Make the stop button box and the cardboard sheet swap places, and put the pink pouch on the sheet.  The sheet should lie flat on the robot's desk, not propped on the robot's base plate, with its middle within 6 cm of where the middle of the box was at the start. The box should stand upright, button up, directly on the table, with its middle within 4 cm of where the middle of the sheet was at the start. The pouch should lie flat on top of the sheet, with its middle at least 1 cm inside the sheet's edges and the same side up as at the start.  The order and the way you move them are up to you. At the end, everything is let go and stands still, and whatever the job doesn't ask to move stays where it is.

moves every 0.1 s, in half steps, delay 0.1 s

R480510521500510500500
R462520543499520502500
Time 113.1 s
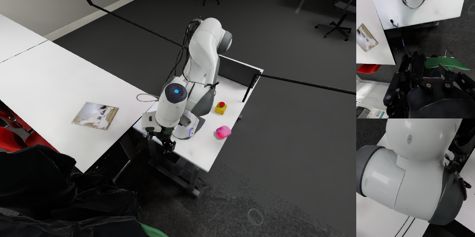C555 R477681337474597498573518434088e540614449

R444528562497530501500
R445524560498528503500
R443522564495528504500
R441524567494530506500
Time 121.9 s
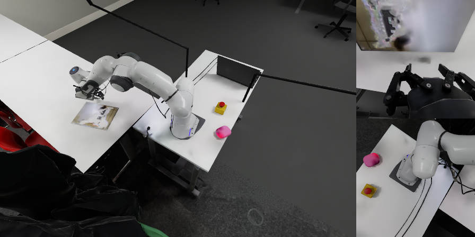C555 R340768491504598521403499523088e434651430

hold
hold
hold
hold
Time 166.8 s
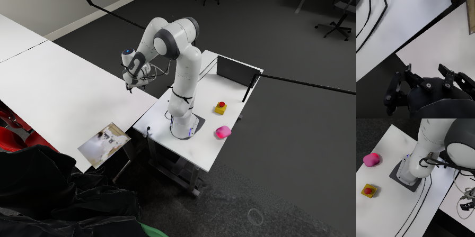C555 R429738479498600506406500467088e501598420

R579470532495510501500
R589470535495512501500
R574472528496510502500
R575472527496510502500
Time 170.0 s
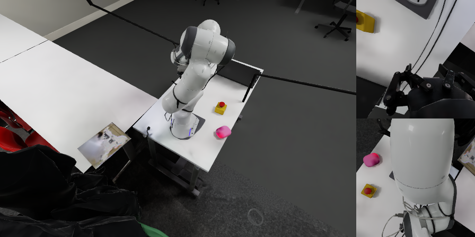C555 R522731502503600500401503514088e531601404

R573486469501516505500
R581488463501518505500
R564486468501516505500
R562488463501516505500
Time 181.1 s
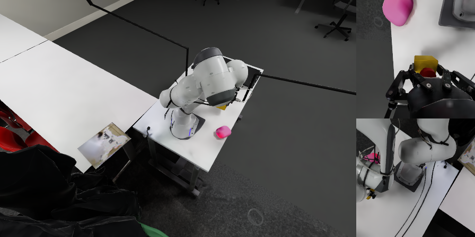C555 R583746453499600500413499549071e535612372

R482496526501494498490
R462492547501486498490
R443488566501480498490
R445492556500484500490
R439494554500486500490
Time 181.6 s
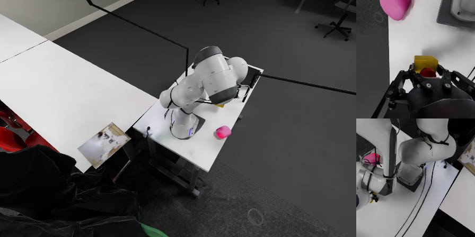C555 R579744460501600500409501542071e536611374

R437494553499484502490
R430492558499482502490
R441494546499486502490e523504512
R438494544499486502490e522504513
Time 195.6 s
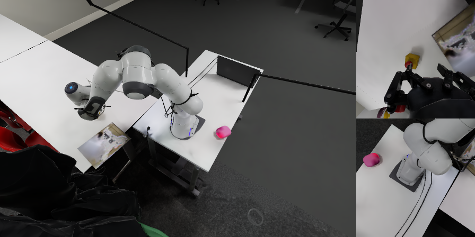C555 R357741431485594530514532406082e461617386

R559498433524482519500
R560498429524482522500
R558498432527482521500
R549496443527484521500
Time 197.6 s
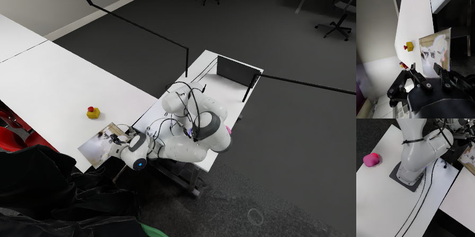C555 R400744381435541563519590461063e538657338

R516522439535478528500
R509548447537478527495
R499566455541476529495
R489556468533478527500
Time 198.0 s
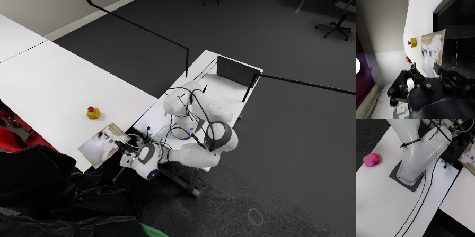C555 R406750375426525562514597478059e551672341

R478556478529480525500e512628514
R473550483526482523500e497606510
R477550484522486518500
R482550484518490513500
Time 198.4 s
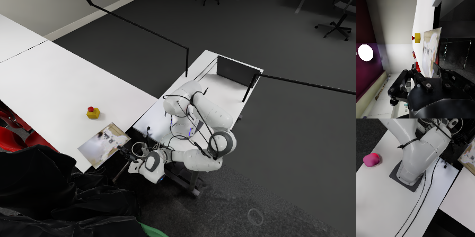C555 R405759373418507557504600494058e555689344

R482540487513494510500
R484534488508496507500e472526488
R485530491502498504500e466508479
R488530493
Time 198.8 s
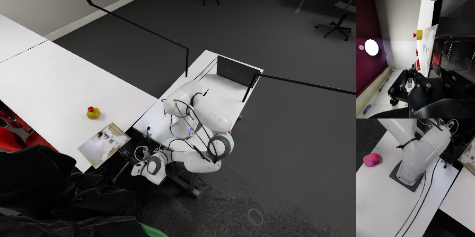C555 R404764372415499553500600501058e554696345

R490530497
R495530497
R498530496e464484474
R498528496e461482472
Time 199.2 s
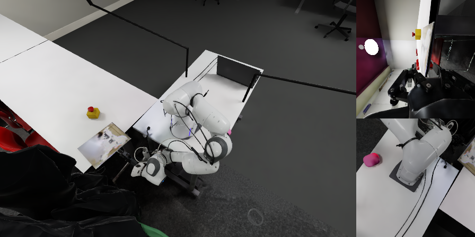C555 R403767372415499553500600501058e551696343

R498524499
R500518500496506500500
R503512499496506500500
R504510498
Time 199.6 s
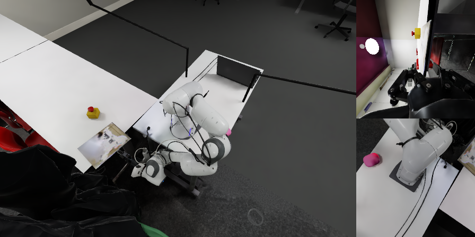C555 R403769371415498552499600502058e549696341

R504508498
R504508500
R504508500
R502506501
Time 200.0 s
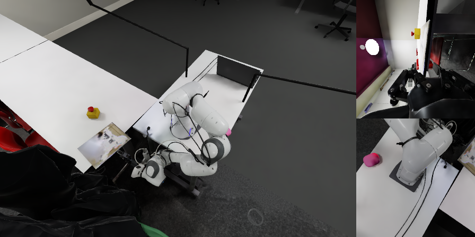C555 R403770371415498553498600501058e548695341

R502504501
hold
hold
hold
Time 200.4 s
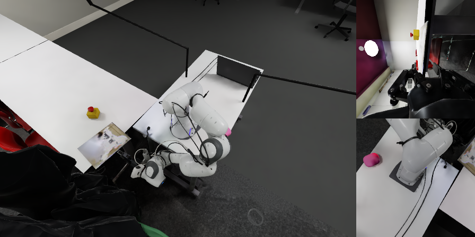C555 R403771371416499555499600500058e547694340

hold
hold
R481498512503498499490
R462498524503498499490
R444498534503498499485
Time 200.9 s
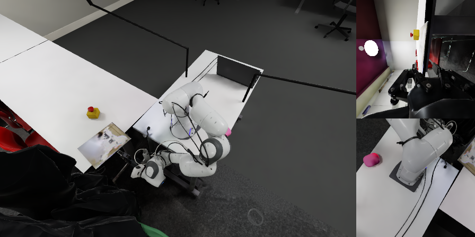C555 R403771372416499555499600501051e546694339

R428500541500496500493e442524479
R428500534498496499485e439518477
R434500528498496499490
R453502511497498498462
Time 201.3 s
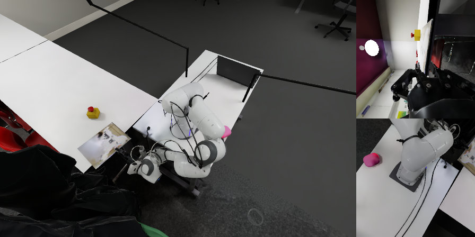C555 R396770378417498555499600502034e540696337

R469502497498496499470e480512495
R480504490498494499472
R486504489498494499482
R486502492499494497491
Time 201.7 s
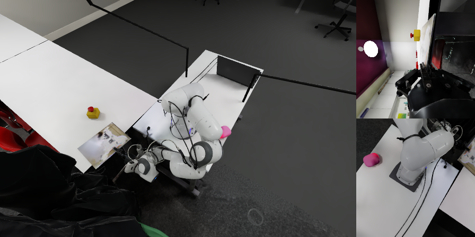C555 R393770380417499556499600501007e536696335

R487502494
R487502494
R489500495
R492498498
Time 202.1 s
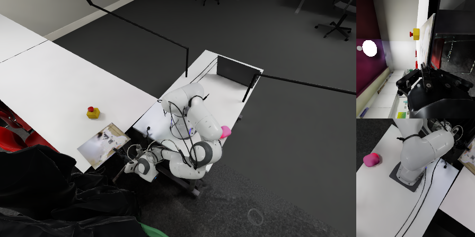C555 R392771379416500554500600500004e536696335

R496498500
hold
hold
R504472498
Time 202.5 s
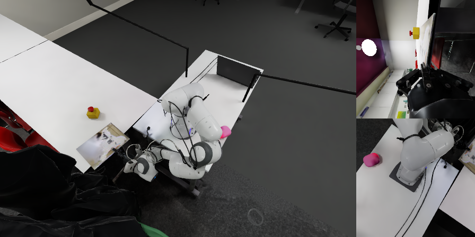C555 R391771379416500554500600500004e535697335

R507446497
R508420498
R515404502e517414492
R522398506e515398490
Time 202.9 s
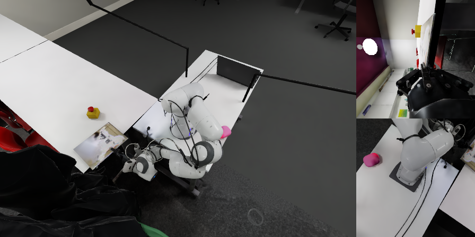C555 R389765377414499552499600501004e537695335

R527402509499506497496
R529404510495508497496
R530406511495508497496
R529434510498506496496
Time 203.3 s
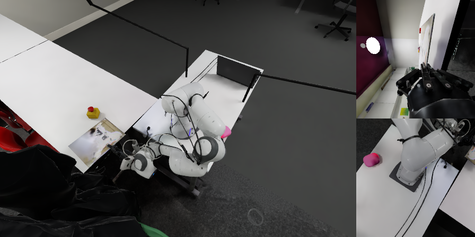C555 R389751376414497551498600502004e539686335

R528460512499506495496e510434503
R523482512500506496496e502450501
R519490511500506496496
R515492509
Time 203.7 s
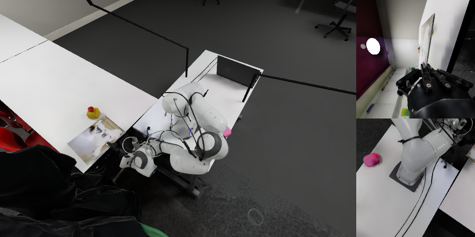C555 R391745377414498552499600501004e541680335

R514490508
R512490507
R509490505
R505494503
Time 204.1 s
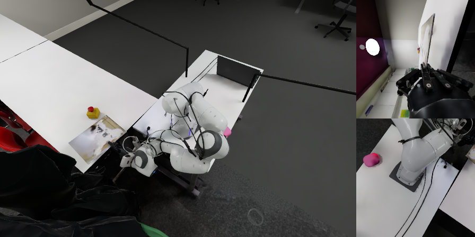C555 R392745378415499553500600500004e541678335

hold
hold
hold
hold
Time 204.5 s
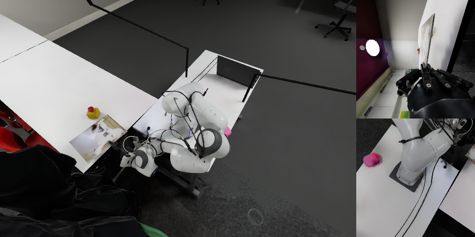C555 R393744378416500554500600501004e541675335

R496502500
R496502500
R497502498
R497502498
R498502496
R498502496
R511490521500510500497
R526478546500522500497
R539470566500532500496
R552468580497538498496
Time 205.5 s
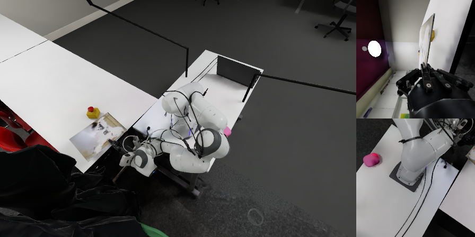C555 R394742381418497557498600503004e540674335

R561468588493542496497
R564470588493542496496
R565472589491544495497
R565474589491546495496
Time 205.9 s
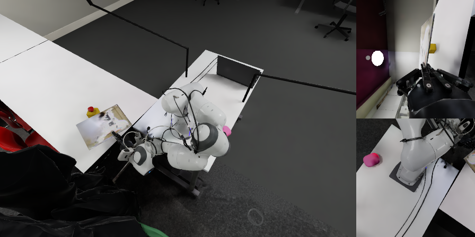C555 R400736393430495571498600504004e536665335

R559478580491542495497
R558482582491544495497
R557484584492546498496
R550488572492540498496
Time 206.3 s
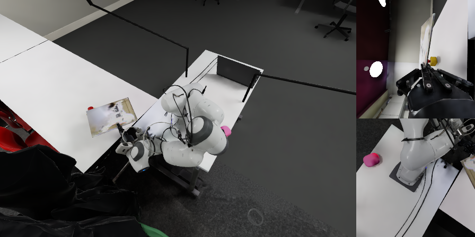C555 R407731405447496585499600504004e530657335

R549492574492542498496e441450504
R551492578494544499496
R543496561493538500496
R542498563493540500496
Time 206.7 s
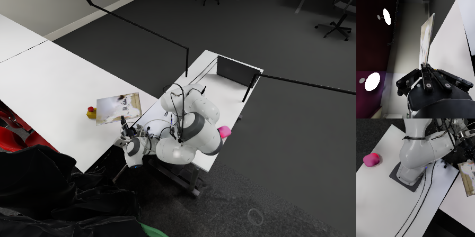C555 R413728417465496594500600504004e523652334

R542498565493544500497
R534500549493536500497
R535498554493538500497
R538498561493542503496
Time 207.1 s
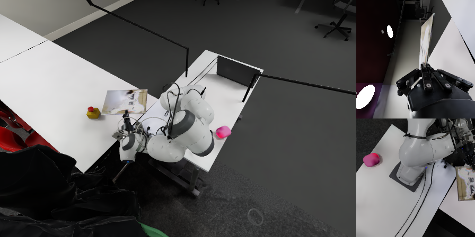C555 R418727427484497599501600504004e513650334

R532498547493536503497
R533500553493538503497e427484509
R537498558495542504496
R534502544495536504497
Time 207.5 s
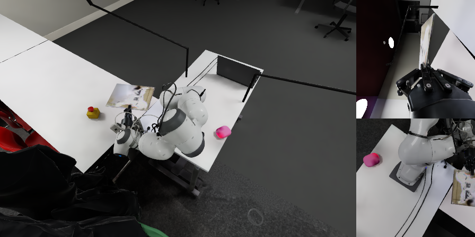C555 R424725437503497600502600503004e504649334

R537502551493538503497
R542502554493542503496
R537502543496536502496
R540502550495538504496
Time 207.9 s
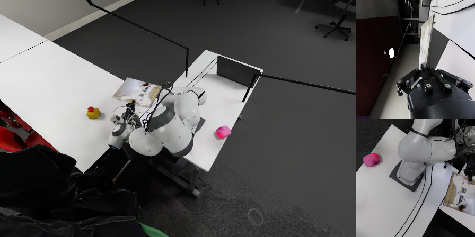C555 R430724446523497597502600502004e493649336

R542502554497540505497
R538502546498534503496
R542502551498536503497
R544502555500538504496e423506531
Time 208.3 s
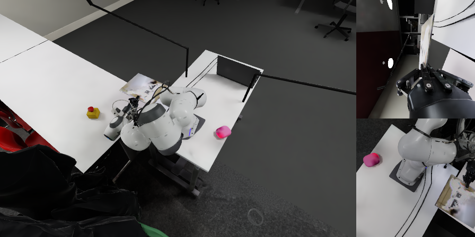C555 R437723455542498591503600501004e482648339

R539502547500534504497e431508529
R543502552500536504496
R549504553500538504497
R545504549501534503496
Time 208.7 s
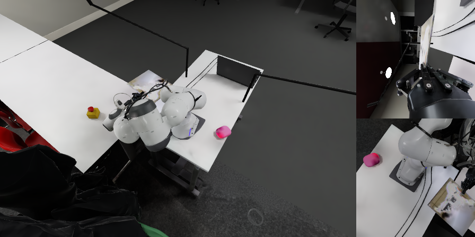C555 R445723464558499581503600500004e471648344

R549504551502536504496
R552504553503536502497
R549504551503534502496
R553506551503536502496e430528549
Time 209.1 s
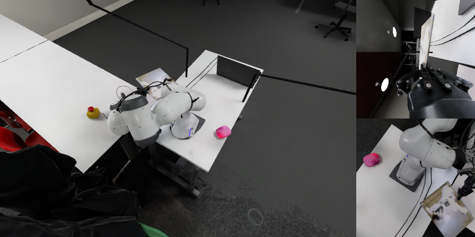C555 R454723472573499568502600498004e460649351

R558506551504536505497
R556506546504534505497
R562508545502536504497
R566506542502536504497
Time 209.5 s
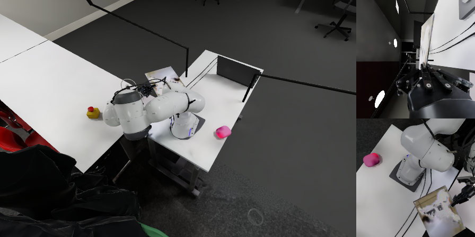C555 R465723480585500553501600498004e450651360

R565508539502534504497
R569508537504534505497
R573508535504534505497
R575508534504534505497
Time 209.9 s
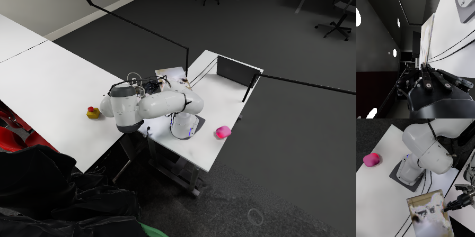C555 R477723486593501536500600498004e442652370

R578508529504534505497e458518573
R579508527504534505497e462514575
R582510524504534505497
R560510517504524505496
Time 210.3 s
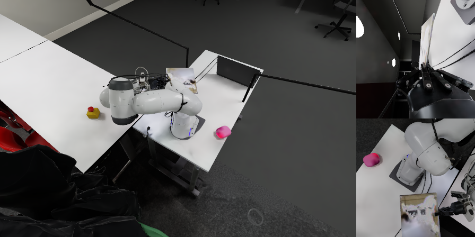C555 R491724490598502518498600498004e436653381

R559510515503524507497
R563512512505522508497
R574512512505526508497
R563512512506520506497
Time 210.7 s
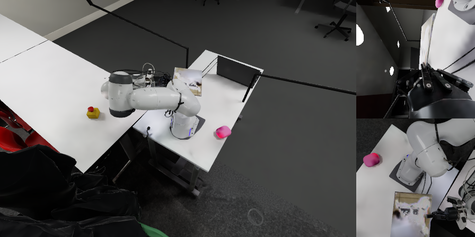C555 R502724492600505502495600498004e433653392

R572514509506522506497
R576518506506522509497
R586520505506524509497
R571518506508518507497
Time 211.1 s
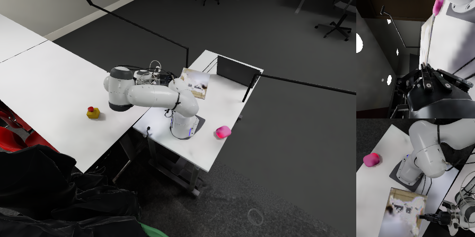C555 R513725491599507487493600499004e431654402

R576520502508518507497e495506558
R578522496509520508497e499504560
R584524488510524511497
R569522490510518511497
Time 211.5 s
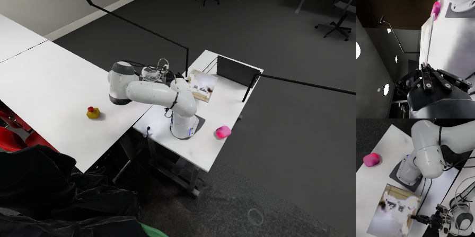C555 R525726490596509474491600501004e430654412

R570524484510520511497
R572526478512520512497
R577530469512522512497
R564526476511516509497
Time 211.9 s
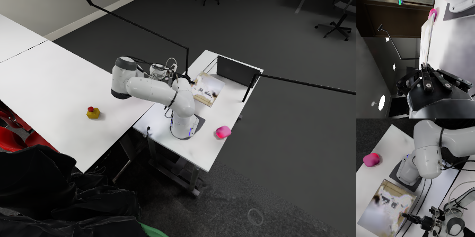C555 R536729486591514461487599505004e431654422

R566528472513518510497
R569532471513518510497
R576534464514522511496
R558528477512514507497
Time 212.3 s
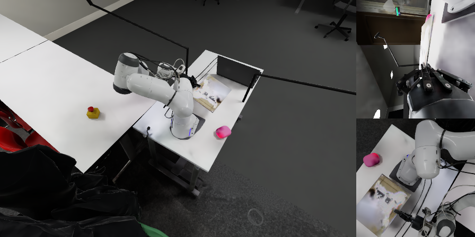C555 R546731481585518451485598510004e433654430

R558536477512512507497
R560544478512510507497e519504554
R550544479511508505497e515506544
R547556480510504503496
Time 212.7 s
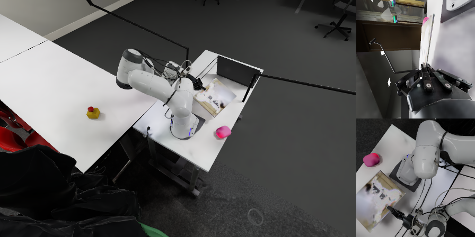C555 R555735476579523443483597514004e436654439

R540564484508500502497
R530560490507498500497
R525556494508496498497
R523550497509496496497
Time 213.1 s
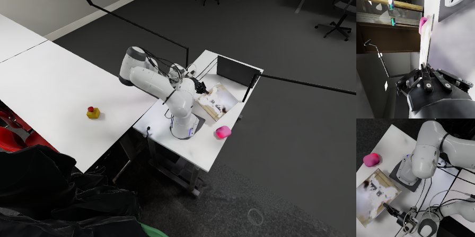C555 R560742472576525440480597515004e439656446

R521546501509494494497
R517534503509496494497
R513532506509496494497
R511530509509496494497
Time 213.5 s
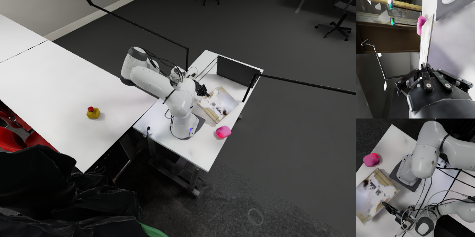C555 R562746471576525440479597514004e439658448

R509532512510496495497
R509534512510496495497
R509534512510496495497
R510534511509496494497
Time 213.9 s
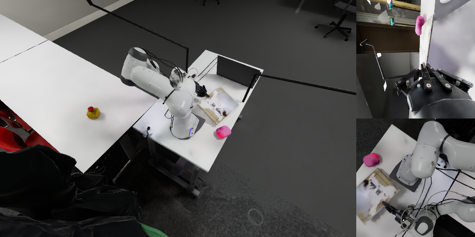C555 R562749471576526440479597515004e439659449

R510530511509496494497
R510524511509496494497
R510520511509496494496
R510516511509496494497
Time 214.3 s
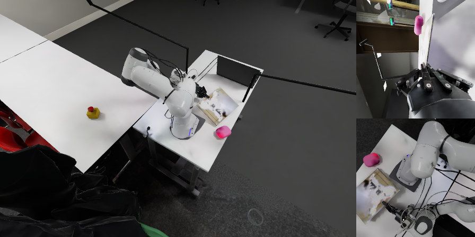C555 R562751471576525440479597515004e440660450

R508516510510496495497
R508512507508496495497
R506510506505496496497
R502504504
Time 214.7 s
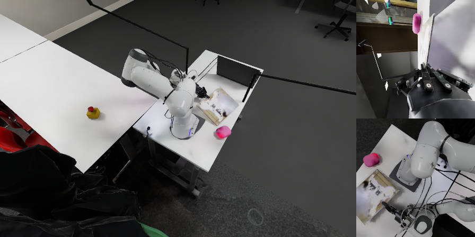C555 R563752472577526442481597518004e439662450

hold
hold
hold
hold
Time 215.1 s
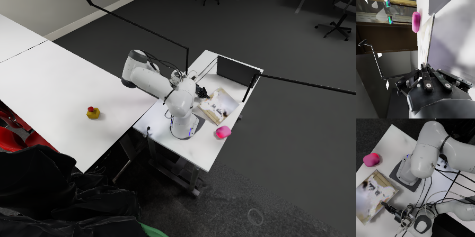C555 R564753472578525443482597518004e439663450

hold
hold
hold
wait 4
R502504497503502507514
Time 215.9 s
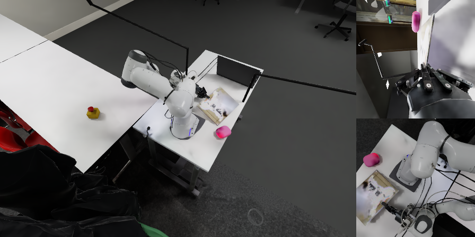C555 R563753473579525444482597518004e439663450

R503510495508500514508
R504516493511500521515
R505518489511500525506
R502514485510500530514
